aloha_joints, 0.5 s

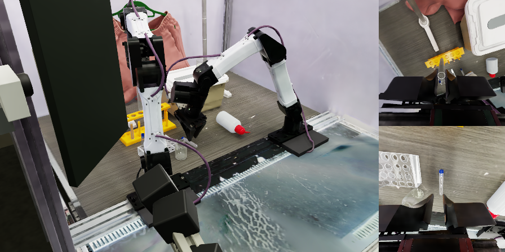R joints 68 115 84 -46 17 56, 168 66 51, 35 9 -93, 20 -98 -2, 26. L joints -20 99 108 -66 0 0, 374 172 262, 51 -18 -84, -34 -94 0, 18. Camera -684 659 723, 71 -48 -52, -57 -82 0
[-0.346, 1.727, 1.889, -1.156, -0.005, 0.003, 0.20, 1.184, 2.006, 1.460, -0.799, 0.305, 0.971, 0.30]

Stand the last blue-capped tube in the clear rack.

[-0.346, 1.727, 1.889, -1.156, -0.005, 0.003, 0.04, 1.177, 2.013, 1.466, -0.837, 0.300, 0.985, 0.29]
